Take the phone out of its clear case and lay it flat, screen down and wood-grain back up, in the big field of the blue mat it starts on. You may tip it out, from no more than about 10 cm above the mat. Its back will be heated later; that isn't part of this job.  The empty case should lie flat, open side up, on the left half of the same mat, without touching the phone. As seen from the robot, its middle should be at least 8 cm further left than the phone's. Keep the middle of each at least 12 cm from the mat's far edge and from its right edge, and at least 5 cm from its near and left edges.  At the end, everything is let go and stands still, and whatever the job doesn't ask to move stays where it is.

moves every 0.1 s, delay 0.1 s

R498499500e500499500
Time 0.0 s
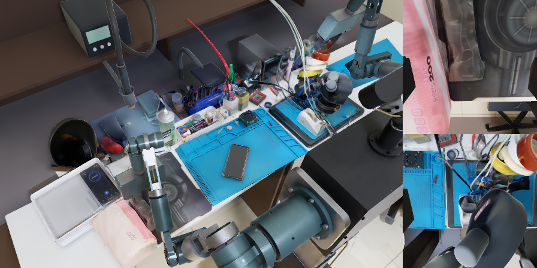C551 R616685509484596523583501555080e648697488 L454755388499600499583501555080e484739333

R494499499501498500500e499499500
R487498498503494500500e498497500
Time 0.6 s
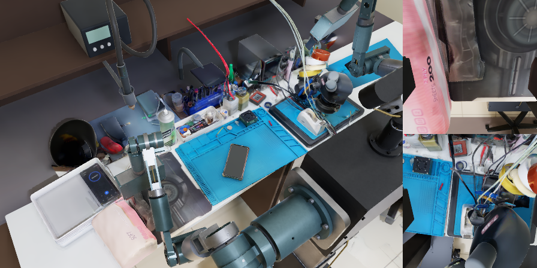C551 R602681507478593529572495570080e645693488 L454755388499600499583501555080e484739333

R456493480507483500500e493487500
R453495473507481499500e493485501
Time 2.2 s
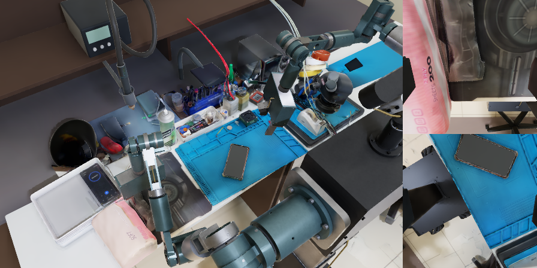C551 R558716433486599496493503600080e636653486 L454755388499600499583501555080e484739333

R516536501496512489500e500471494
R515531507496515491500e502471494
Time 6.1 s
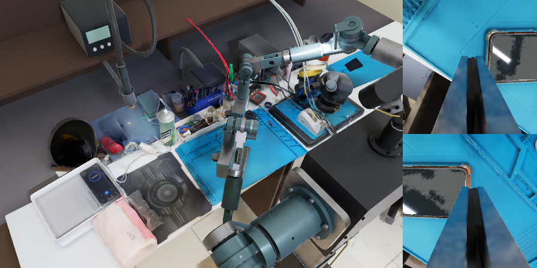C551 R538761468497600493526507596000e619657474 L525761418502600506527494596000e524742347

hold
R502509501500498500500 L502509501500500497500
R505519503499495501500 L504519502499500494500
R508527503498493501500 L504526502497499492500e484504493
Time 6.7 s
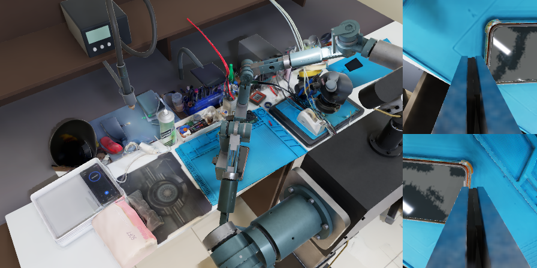C551 R541771468497599490516510598000e620663475 L527772420513599503525493596000e520743345

R508528504499493501500 L503527501498500492500
R506522502499496500500e505522503 L502521501498500495500e482502494
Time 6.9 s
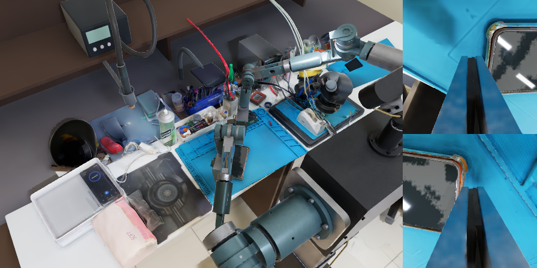C551 R542777469496599489510511599000e621668476 L528777421520598503525493597000e517744343

R504517501499498500500e504520501 L501516500e475501496
R500510499 L498510500
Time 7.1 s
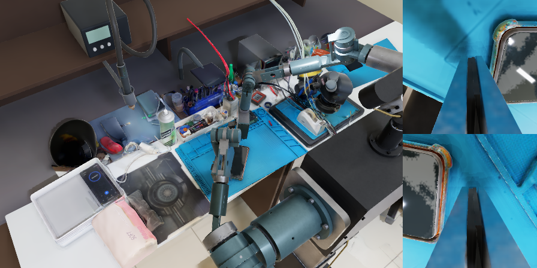C551 R543781470497599489509511599000e622671477 L528781421521598501524494597000e514744342

R500505499 L499505499
R500503499 L500502500e487499499
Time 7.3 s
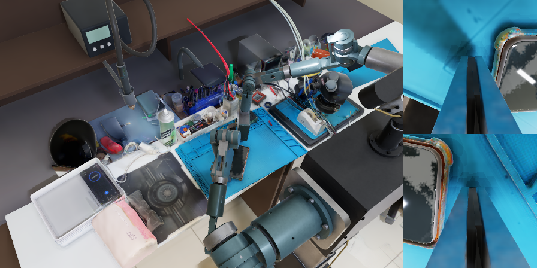C551 R544782470497599489509511599000e622672477 L528782421521598501524494597000e511744342

Le487499499
L497500500
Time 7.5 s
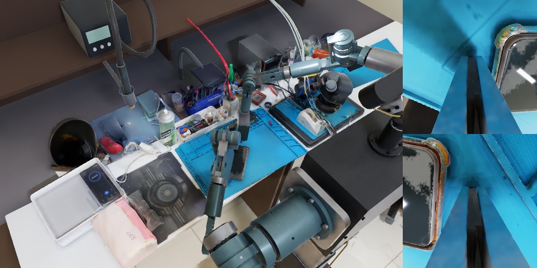C551 R544782470497599489509511599000e622673477 L528782420521598501525494597000e510744341

hold
hold
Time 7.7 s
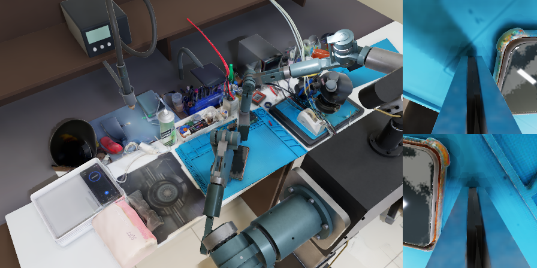C551 R544783470497599489509511599000e622673477 L528782420521598501525494597000e509744341

L500501500
R500502500 L500502500
R500503500 L500503500e484498499
R500502500 L500503500e480497499
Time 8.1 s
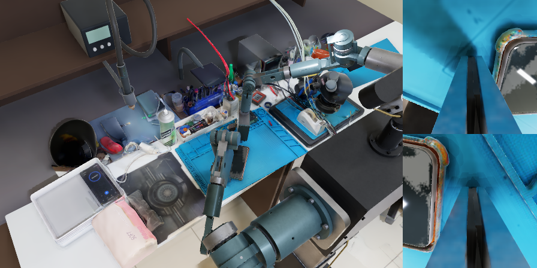C551 R544783470497599489509511599000e622673477 L529783421522598501524493597000e507744341

R500502500 L497502499
L499502500
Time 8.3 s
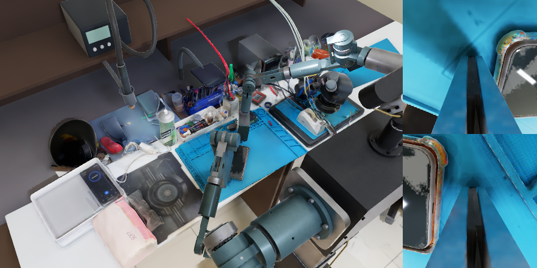C551 R544784470497599489509511599000e622673477 L528783420521598501525494597000e505743341

R500502500 L500502500
R500503500e502509500 L500502500e485497499
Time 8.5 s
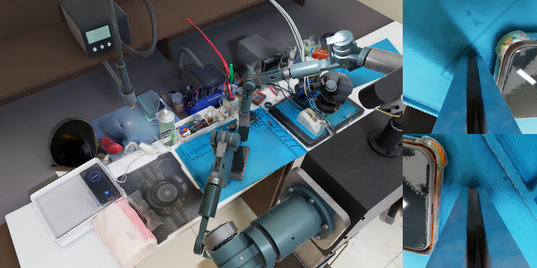C551 R544784470497599489509512599000e622674476 L528783421521598501525494597000e503743341

R500502500e502509500 L500503500e483496500
R499501498 L497502500
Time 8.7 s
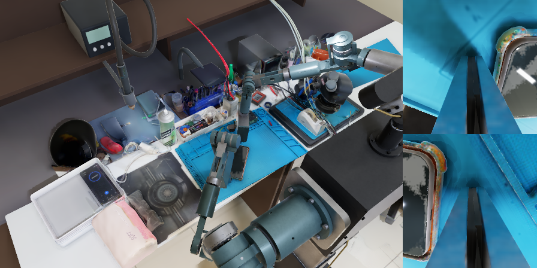C551 R542784470496599489508511599000e623675476 L529784421522598501525494597000e501743341

R500502500 L499502500
R500500500 L500500500
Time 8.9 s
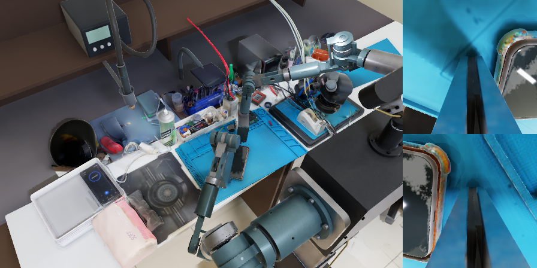C551 R543784470496599489508512599000e623676476 L529784421522598501525494597000e500743341

R500500500 L500500500
hold
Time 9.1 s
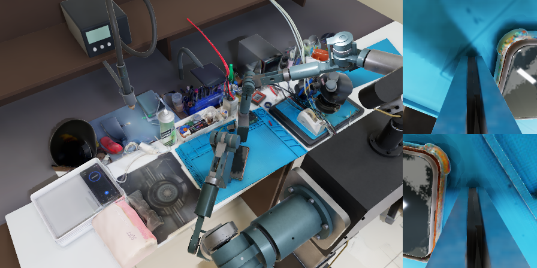C551 R543784470496599489508512599000e623676476 L529784421522598501525494597000e500742341

hold
R500498500 L500498501
R500496499 L500495501
R499498495 L501497504
R497500493 L502499508e491495507
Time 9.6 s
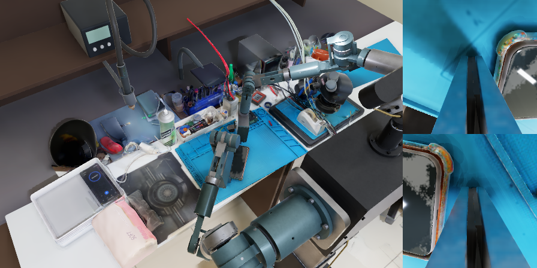C551 R543784469496599489508512599000e623676476 L528784421521598501525494597000e499742342

R497500493 L502500507e489494506
R498501493 L501500506
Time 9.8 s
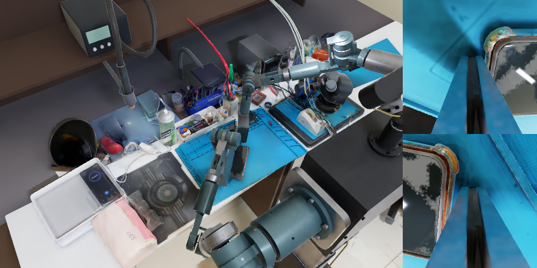C551 R542784469496599489508511599000e622675476 L530783423522598501525494597000e498741344

R499500495 L501500506
R499499494e501506500 L501499506
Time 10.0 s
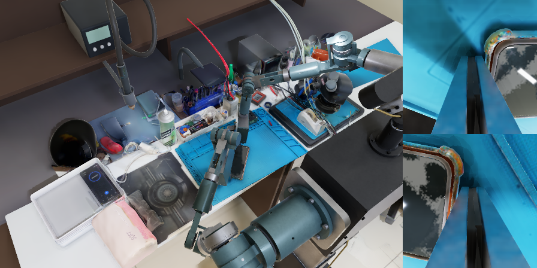C551 R543784469496599490509510599000e622676476 L529784423521598499525495597000e498740345

R499498495e502506500 L501498505e491495504
R497496493 L501497505e489494505
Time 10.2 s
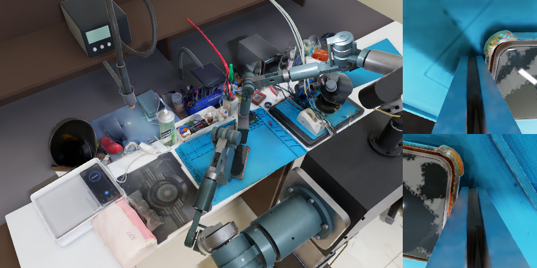C551 R543784469496600491509509599000e623676476 L530784424521598499525496597000e496739346

R498493494 L499493504
R499491496 L500490502
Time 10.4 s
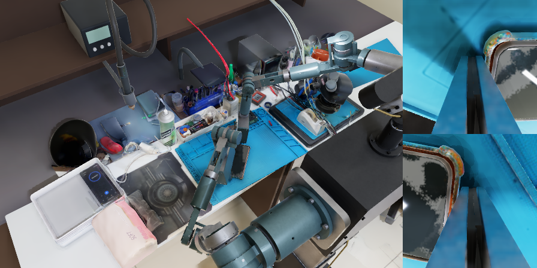C551 R543783469497600492510509599000e623676477 L530783423521598498526496596000e495739346

R499489497 L500488503
R498487496 L500486503
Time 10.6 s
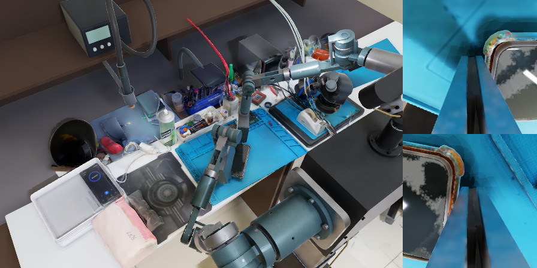C551 R543781469497600491510509599000e623674477 L530781424521598498526496596000e495738347

R498491496 L501492502
R499497496 L501497503e494498501
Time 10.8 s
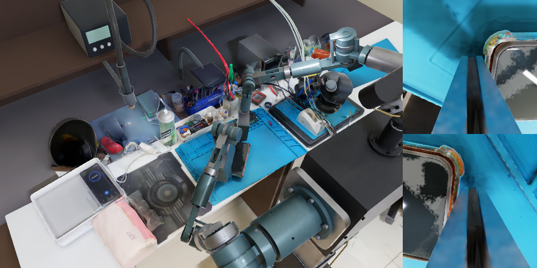C551 R543779469497600492510509599000e624673477 L530779424521598498526496596000e494738348

R499499496e501505500 L500499502e494498500
R499499496e501505499 L499499502
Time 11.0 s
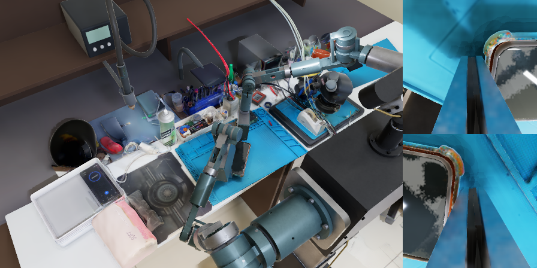C551 R543779469497600492510508599000e624674478 L530779424521598498526496596000e494737348

R499500495 L500499502
R499500496 L500499502
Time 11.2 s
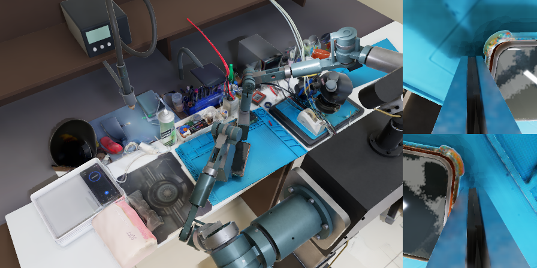C551 R543779469497600492510509599000e624674478 L530779424521598498526496596000e494737348

R498499496 L501499502
R498499496 L501499502
R499500495 L500499502
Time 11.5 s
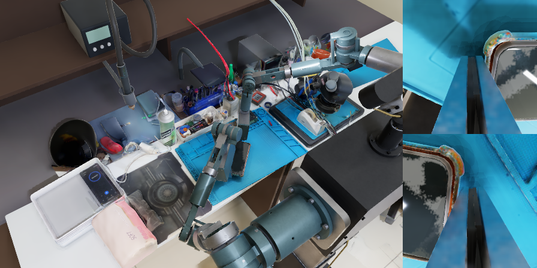C551 R543779469497600492510509599000e624674478 L530779424521598498526496596000e494737348

R499500495 L500499502
R502498498499501500500 L500498501502501503500
R506497501499502500500 L499498499503503508500
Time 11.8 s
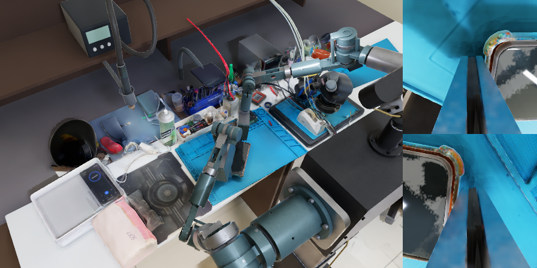C551 R544779469497600491511509599000e625674478 L529778424519598499527496596000e493737348

R510497501500506500500 L500498503504506511500
R514497500500509500500 L502497507505509512500
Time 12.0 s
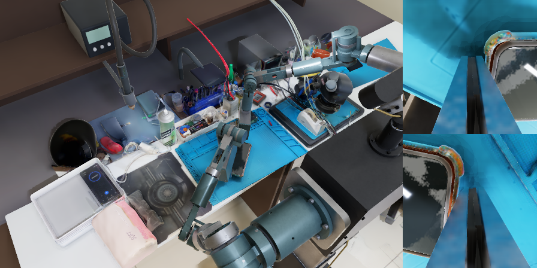C551 R545778469497600491516509598000e627673480 L529778424510599502532495595000e493736349

R519497501499511500500 L503497510506512514500
R522496501499514500500 L503497512507514515500e511499508
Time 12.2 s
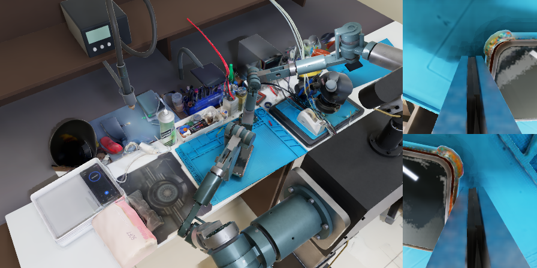C551 R550777469496599491524510597000e631671483 L529777426500600505540495591000e494735351

R525495501500515500500 L504496514509516516500e515503504
R527494501500516500500 L508496515510517516500
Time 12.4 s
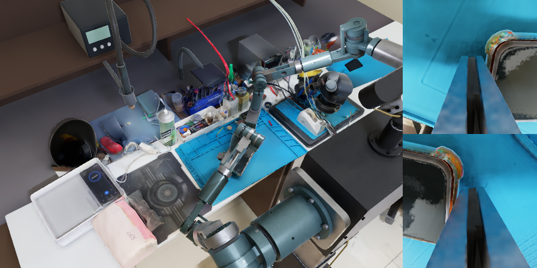C551 R555776469495600492536510593000e635668487 L529777430488598513552495585000e495735353

R528492500500517500500 L507494517512517516500
R529490500500517500500 L506492519513518516500e536522480
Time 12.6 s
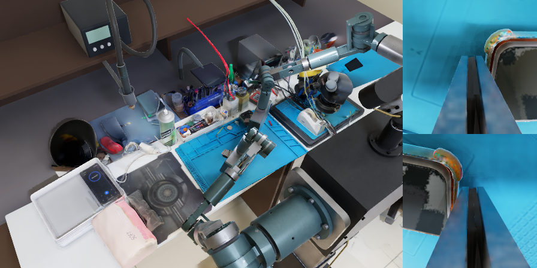C551 R561775469494600493549510587000e641665490 L529775434477594525564495577000e499737351

R528490500500517501500 L510493518515517514500e546528468
R527491500500517501500 L514495517516517513500
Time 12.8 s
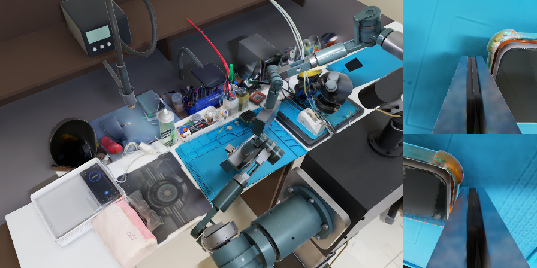C551 R568773469492599494560510579000e646661493 L530772439470587539574495567000e507742346

R526491500500515500500 L514496516516516513500
R524492500501514501500 L513497517517515513500e527518458
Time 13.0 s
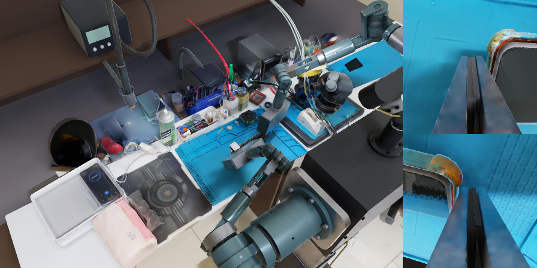C551 R574772469491599494569510571000e651657495 L533770444467577555583496556000e513746338

R521493501507512504500 L514499515518512511500e520514459
R520495502512510507500 L514500513519510510500
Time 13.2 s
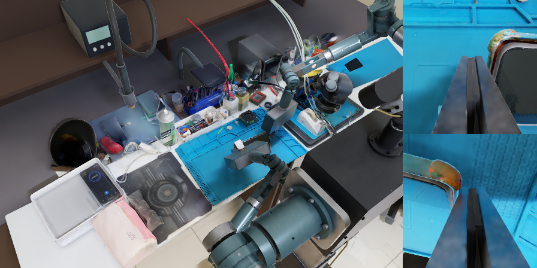C551 R578770469488599500576509565000e654652495 L535769448466564569588496547000e517749330

R518496502516507509500 L513501511519508510500
R516497504519504509500 L512502510519505510500e505505476
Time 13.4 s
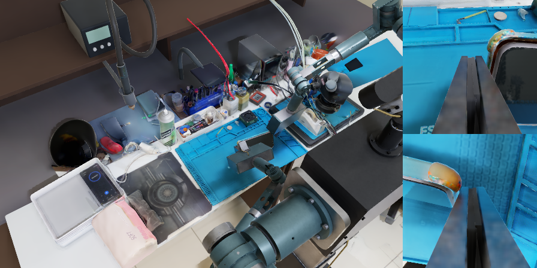C551 R582770470481597513580507560000e653646494 L538768451467550580591497540000e518751323

R513499504519501509500 L511504507518502510500e508503482
R510500504519499509500 L510504504517501509500
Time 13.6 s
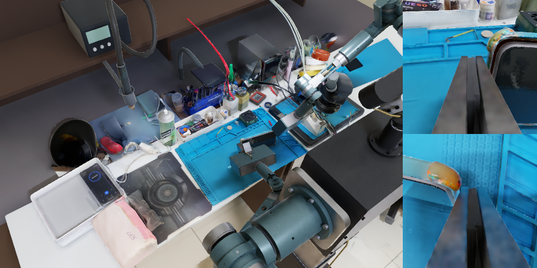C551 R585769471474592529580504560000e649643492 L541768454465535587592498538000e518752320

R507501501518499508500 L508502503517501508500
R505502499517499508500 L506501503517500509500e504500500
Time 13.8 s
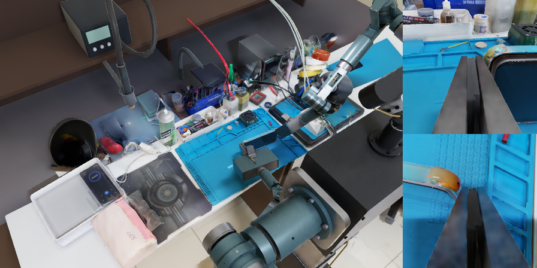C551 R586768473468585542580500560000e644645490 L543768454463521591593498538000e519752320

R502501498515499507500 L502501503516500508500e508500501
R500501497514500506500 L500503501514500507500
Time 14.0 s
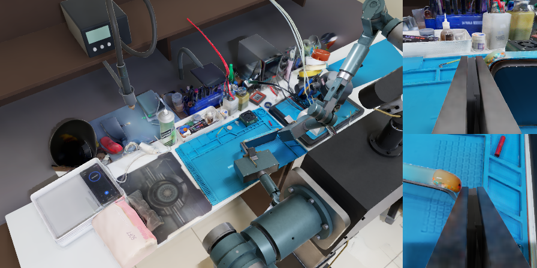C551 R587768473463577552580497560000e638650488 L543767455462506592593499538000e519751321

R500501497514500506500 L500500501513500507500
R500502496512499506500 L500500501512500506500
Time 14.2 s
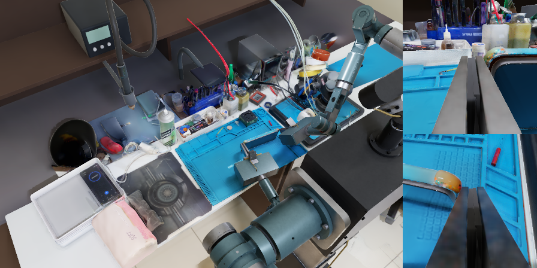C551 R587768473460569560580495560000e633656485 L543768455462494592592500538000e518751323

R500500497510499505500 L500498501511501506500e509498506
R500498498509499504500 L500497502509501505500e513499503
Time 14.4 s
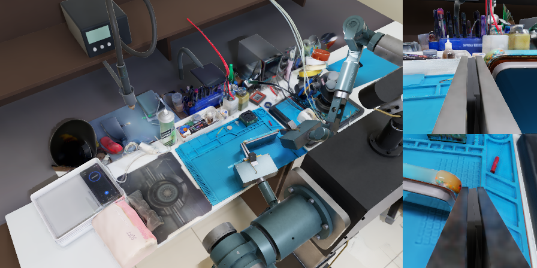C551 R587768473457562566580493559000e629661483 L543766455464483592593502537000e519750326

R499500498505500502500e499517499 L498501500504499501500
R500501498e505509504
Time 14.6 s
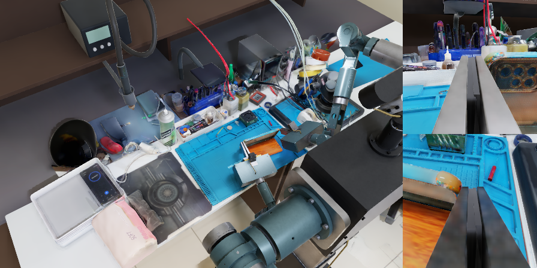C551 R587767472455558568580492559000e628664482 L542767455463480591592501538000e521750326

hold
hold
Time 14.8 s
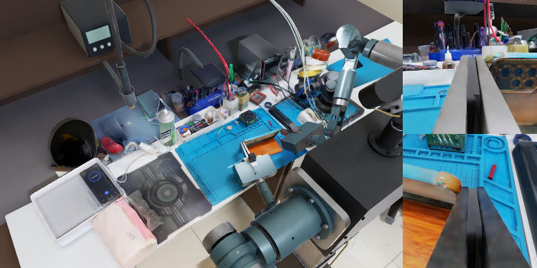C551 R587768472456558569581492559000e628665483 L543766455463479591593501538000e521750326

hold
R498500500 L501500501
R498500499 L502500501
R498499499 L502500501
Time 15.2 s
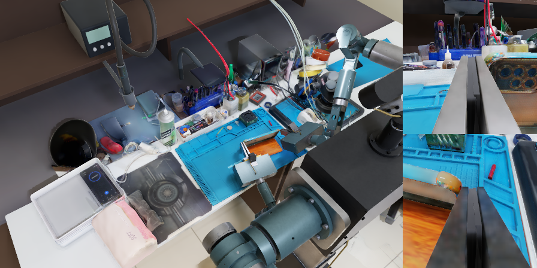C551 R587768472456558569581492558000e628665483 L543766455463480591592501538000e522750326

R497499499499499500500e511504508 L502499501e514502489
R497497501496499498500e518496513 L500497503496500498500e517503481
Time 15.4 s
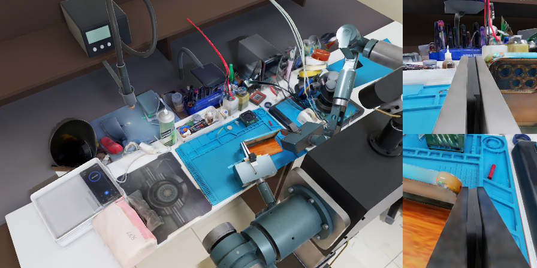C551 R587767473456558569581492559000e630665484 L542766456463479590592502538000e524750324

R498496503493500497500 L498498503492500496500
R494492507490500496500 L497494505490500495500
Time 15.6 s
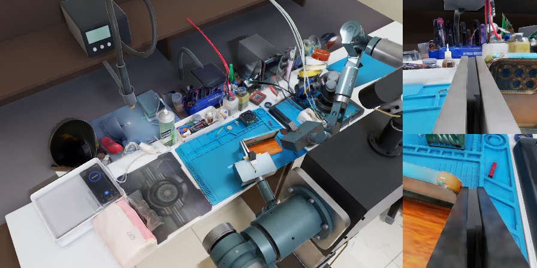C551 R587767473458563565580493559000e634663487 L542766457462486592592501538000e526751321

R493492508487500494500 L495495506487500494500
R489491510486501494500 L492495506486500492500
